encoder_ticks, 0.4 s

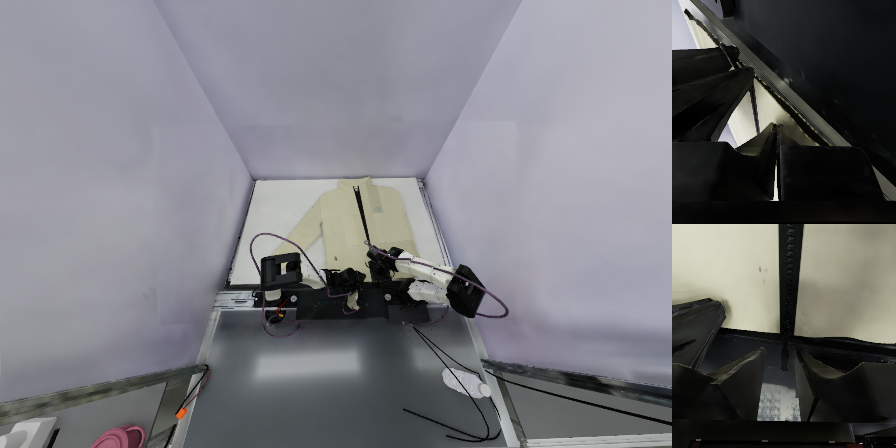R joints 47 65 31 -52 -4 44, 66 -177 35, 0 10 -99, 8 -99 -10, 29. L joints -81 105 38 28 4 90, 94 -115 26, 6 -78 -62, -11 61 -78, 0. Camera -153 16 959, 51 0 -86, -1 -100 -1
2587,2788,2403,1458,1999,2543,29,1130,3238,2477,2371,2094,3067,0

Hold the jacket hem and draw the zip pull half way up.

2576,2789,2384,1470,1994,2537,30,1130,3236,2478,2359,2097,3062,0
